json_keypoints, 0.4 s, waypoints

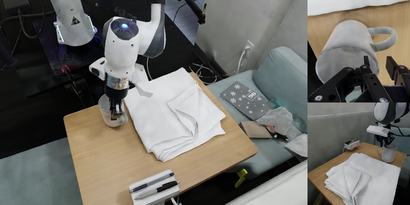R 444 -32 106, -6 -23 -97, 96 -29 1, 33. Camera 882 -125 717, -52 32 -79, 52 85 0
{"arm": {"points": [451.5, -4.4, 222.9, 418.7, -23.9, 106.1, 469.3, -39.1, 106.4]}}

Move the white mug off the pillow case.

{"arm": {"points": [451.2, -4.7, 223.2, 417.4, -24.4, 106.6, 468.3, -40.1, 106.7]}}
